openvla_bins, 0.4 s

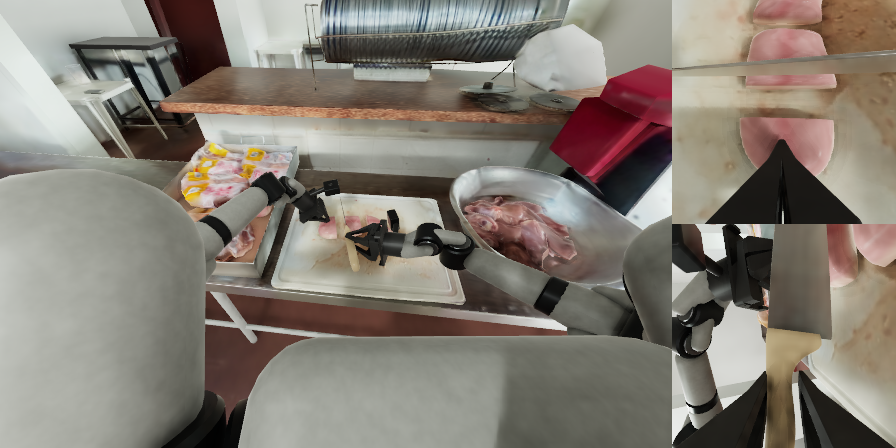R 38 39 605, -90 -9 42, 22 75 62, 23. L -30 -13 735, 58 50 65, 14 72 -68, 0. Base. Camera 575, -1 -69 -72

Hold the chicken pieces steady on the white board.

130 128 125 132 125 113 0 118 129 120 127 128 127 0 128 128 128
